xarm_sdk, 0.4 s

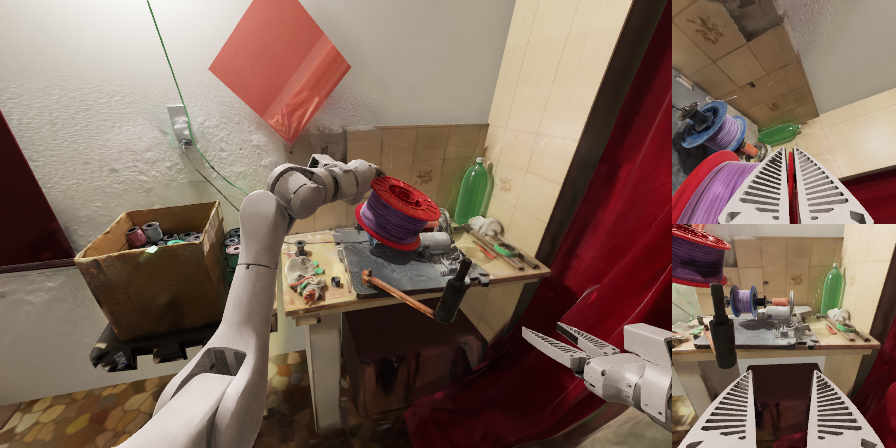R 297 -421 143, 93 15 -35, 16 -99 -1, 76. L 598 -90 394, 80 -57 -18, -9 -40 91, 9. Base. Camera -118 27 613, 89 0 -45, 0 -100 0
right.set_servo_cartesian([297.1, -420.5, 142.6, -178.4, -69.6, 7.5])
right.set_gripper_position(537)
left.set_servo_cartesian([598.0, -89.6, 394.0, 100.9, -21.7, 50.5])
left.set_gripper_position(60)
base.move(0.0, 0.0, 0.0)

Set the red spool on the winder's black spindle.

right.set_servo_cartesian([297.1, -420.6, 142.5, -178.4, -69.6, 7.5])
right.set_gripper_position(542)
left.set_servo_cartesian([585.5, -103.9, 394.5, 98.7, -16.7, 50.0])
left.set_gripper_position(0)
